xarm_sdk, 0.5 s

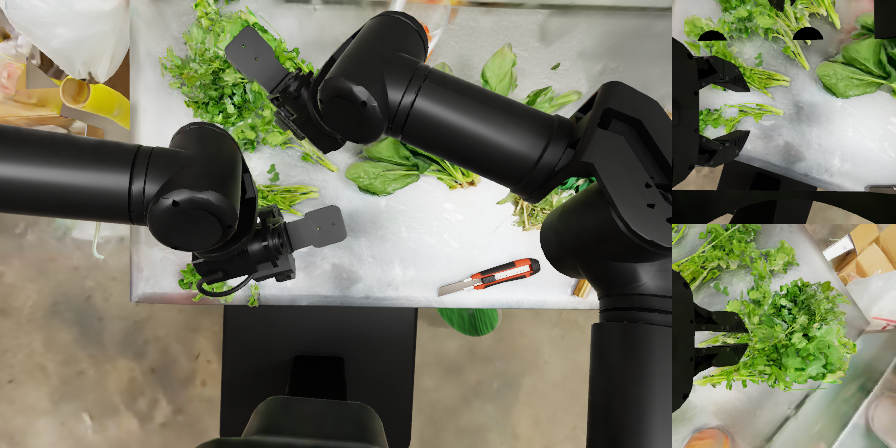R 459 70 53, 20 24 -95, 77 -64 0, 18. L 224 73 77, 0 0 -100, -95 -31 0, 70. Camera 288 -6 749, -4 -2 -100, 6 -100 2
right.set_servo_cartesian([458.7, 69.8, 53.2, -180.0, -17.9, 50.5])
right.set_gripper_position(145)
left.set_servo_cartesian([224.1, 73.4, 76.6, 179.8, 0.1, -72.1])
left.set_gripper_position(551)

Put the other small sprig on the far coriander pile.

right.set_servo_cartesian([460.5, 68.7, 54.4, -180.0, -18.3, 50.4])
right.set_gripper_position(321)
left.set_servo_cartesian([222.0, 73.5, 40.9, 179.8, 0.1, -72.5])
left.set_gripper_position(398)
